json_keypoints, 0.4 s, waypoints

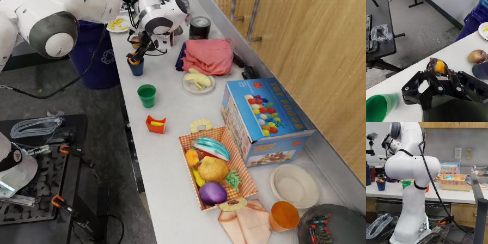R 434 491 100, -61 22 -76, 34 94 -1, 44. Camera 539 -469 800, 8 62 -78, 99 -12 0
{"arm": {"points": [507.4, 464.6, 192.1, 423.6, 460.7, 100.6, 445.4, 520.6, 100.2]}}

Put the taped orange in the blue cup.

{"arm": {"points": [510.9, 466.8, 186.7, 424.2, 454.2, 94.9, 451.9, 531.9, 95.2]}}
